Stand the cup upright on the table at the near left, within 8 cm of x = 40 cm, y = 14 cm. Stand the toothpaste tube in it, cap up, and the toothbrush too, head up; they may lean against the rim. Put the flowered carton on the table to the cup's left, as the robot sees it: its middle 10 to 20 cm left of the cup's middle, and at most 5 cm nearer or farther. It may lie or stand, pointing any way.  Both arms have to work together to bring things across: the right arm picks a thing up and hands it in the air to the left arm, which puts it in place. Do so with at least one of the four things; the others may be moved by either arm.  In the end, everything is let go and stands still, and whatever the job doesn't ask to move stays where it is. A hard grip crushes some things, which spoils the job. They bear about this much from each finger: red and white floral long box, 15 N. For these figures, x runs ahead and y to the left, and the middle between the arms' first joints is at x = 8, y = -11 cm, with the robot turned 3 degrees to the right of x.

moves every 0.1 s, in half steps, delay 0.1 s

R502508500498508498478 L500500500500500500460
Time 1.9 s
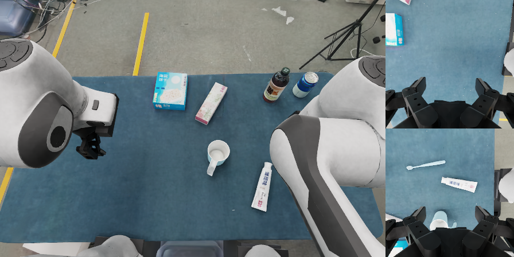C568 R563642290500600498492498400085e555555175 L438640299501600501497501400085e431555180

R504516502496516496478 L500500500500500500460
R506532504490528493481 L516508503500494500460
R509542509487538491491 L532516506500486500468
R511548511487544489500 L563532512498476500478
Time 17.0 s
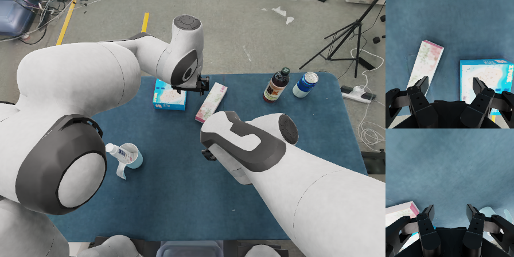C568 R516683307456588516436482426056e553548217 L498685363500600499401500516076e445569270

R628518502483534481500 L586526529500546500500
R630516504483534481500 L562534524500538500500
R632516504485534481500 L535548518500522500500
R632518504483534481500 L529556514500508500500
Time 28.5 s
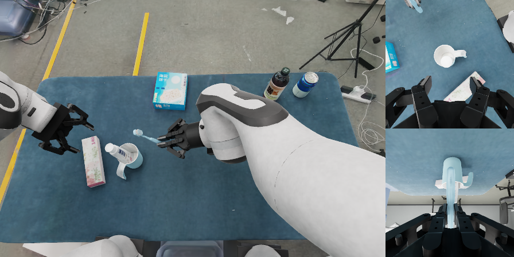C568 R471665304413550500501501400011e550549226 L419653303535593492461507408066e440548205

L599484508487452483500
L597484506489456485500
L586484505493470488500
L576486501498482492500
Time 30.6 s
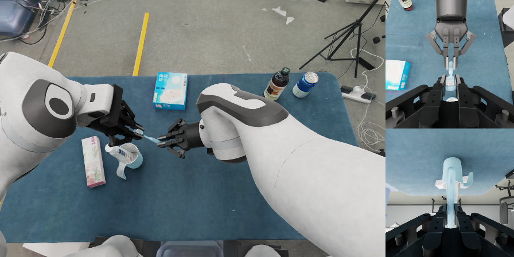C568 R471665304413550500501501400011e550549226 L460645305550587499499499400016e445552193

L500500500500500500485
L500500500500500500485
R500500500500500500527
R500500500500500500527
R518490503500500500526
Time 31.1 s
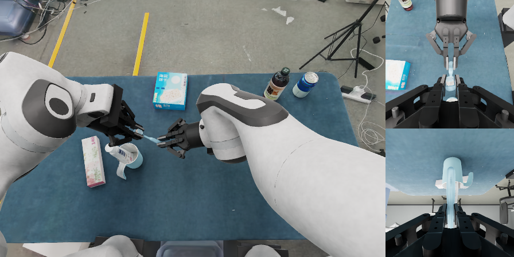C568 R471665304413550500501501400016e550549225 L460645305550587499499499400015e445552193

R536480506500500500517 L500498500
R569462512500500500508 L494498498500500508490
R585452513 L486498497501500516490
R593446514 L476496495500500528490
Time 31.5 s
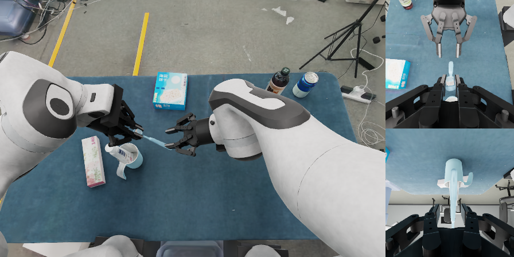C568 R481660306413550501500502400037e554548221 L459645304547588499499500400015e446552192

R593446512 L472496494500500536490
R573460510 L464496494501502544490
R555470507 L461496492501502548490
R522488503 L459496492499500546490
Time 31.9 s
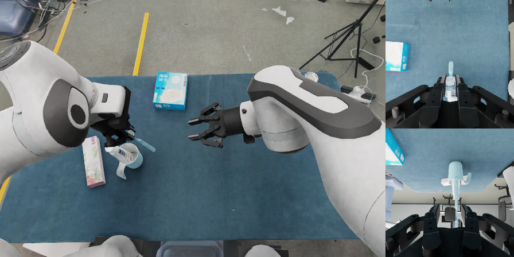C568 R498650309413550501500502400037e560547213 L452644303521598500498500400015e451555187

R506498502 L466494494501500544490
L474496496500502532490
L480496497499500524490
L486498499499500512490
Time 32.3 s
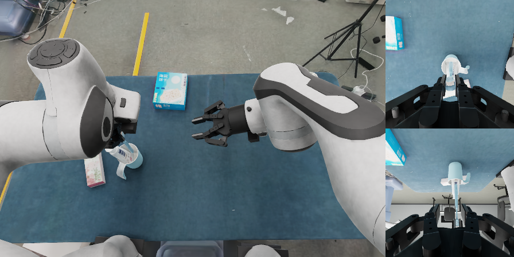C568 R499649309413550500501502400037e560547212 L447643302495600500498500400015e456557184

L494498500
hold
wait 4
L506518502
L510536501
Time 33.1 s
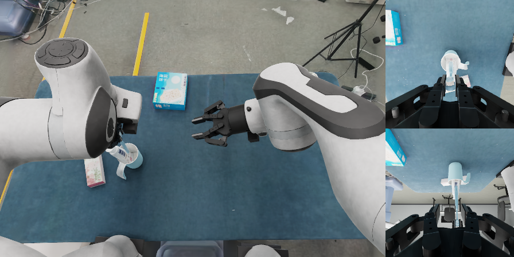C568 R499649309413550500501501400037e560547213 L445643302490600499498499400015e457558184

L510566503
L506578506
L502582504
L502580504
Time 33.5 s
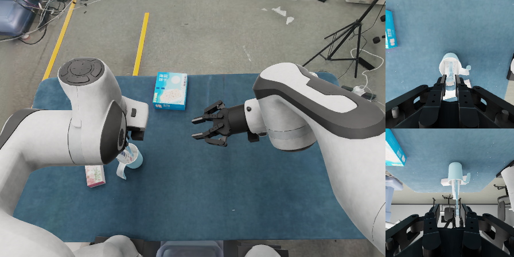C568 R499649310413550500501501400037e560547213 L446656302490599499498499400015e456555189

L502570504
L502564504
L500542504
L500528504
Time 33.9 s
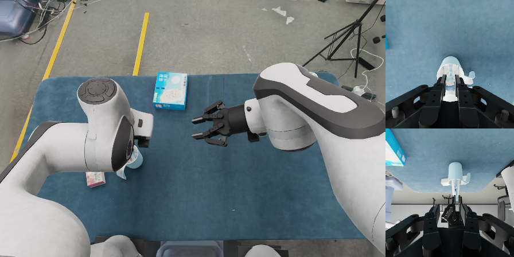C568 R499649310413550500501501400037e560547213 L447669302490600499498499400015e454553196

L500510504
L500506502
hold
hold
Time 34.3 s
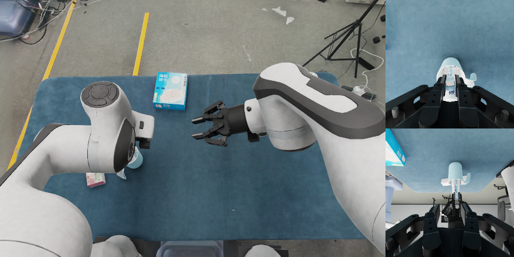C568 R499649310413550500501501400037e560547213 L447672302490600499498499400015e454552198

hold
hold
hold
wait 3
L500500500500500500530
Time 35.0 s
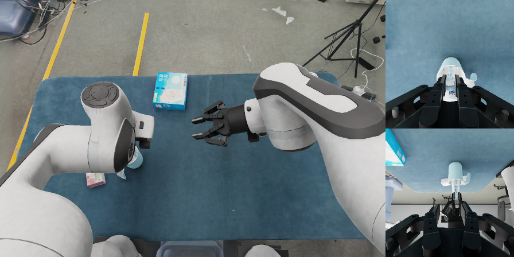C568 R499649310413550500501501400037e560547213 L447672302490600499498499400015e454552199

L500498500500500500530
L500498500500500500530
L500498500500500500521
L498482500500500500512
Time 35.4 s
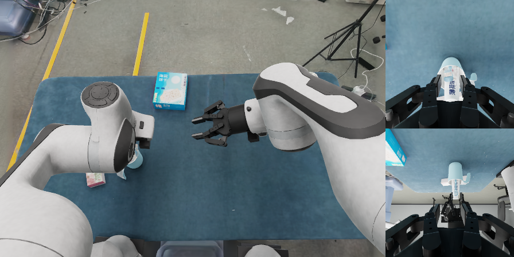C568 R499649310413550500501501400037e560547213 L447672302490600499498499400038e454552198

L494464500
L488432499
L486418495
L486408495
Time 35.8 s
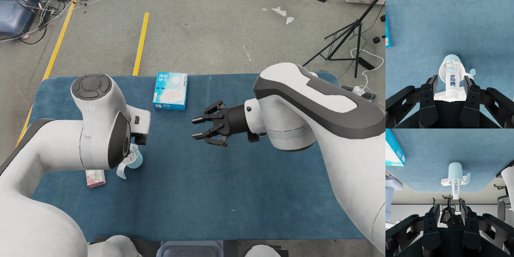C568 R499649310413550500501501400037e560547213 L445663303490600500498500400046e455554193

L486410497
L488428497
L490446497
L494476496
